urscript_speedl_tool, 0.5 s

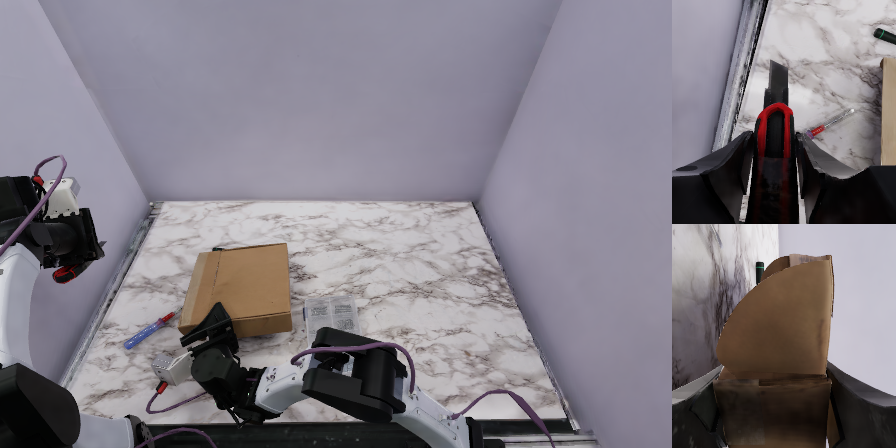R -255 707 383, -55 15 82, 0 -98 18, 59. L -502 548 444, -20 69 70, 96 0 28, 32. Camera 816, 1 71 70, 100 -2 0

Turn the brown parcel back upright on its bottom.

speedl(in_tool([-0.002, -0.026, 0.004, -0.02, 0.00, -0.01]), a=5) # right
rq_move(193) # right
speedl(in_tool([0.000, 0.000, 0.000, 0.00, 0.00, 0.00]), a=5) # left
rq_move(255) # left
